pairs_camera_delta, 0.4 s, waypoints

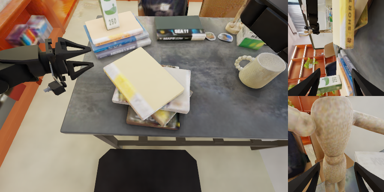R 428 -409 449, 51 -71 49, 86 45 -24, 63. L -167 -114 383, 90 -24 37, -20 53 82, 56. Base. Camera 387, 0 -47 -88

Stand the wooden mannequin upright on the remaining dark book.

R: rotation rx=-0.4 ry=+0.3 rz=+0.0 grip=-40 | L: position x=+0 y=+0 z=+0 rotation rx=-0.3 ry=-0.1 rz=+0.2 grip=-1 | base forward=+0 left=+0 turn_left=-0.1
